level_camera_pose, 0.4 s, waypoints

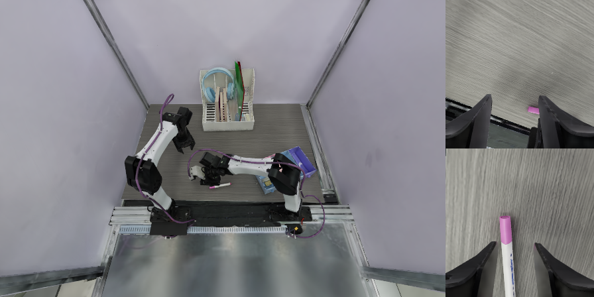R -91 903 323, -50 86 -7, -14 -1 99, 34. L -212 796 465, -12 98 18, 87 1 49, 42. Camera 966, -3 86 50, 100 3 0
R477726331450586493486499599034 L447699366488598518587501549042

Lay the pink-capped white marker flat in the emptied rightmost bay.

R478729328452587490482502598035 L447699366488597519586501551041
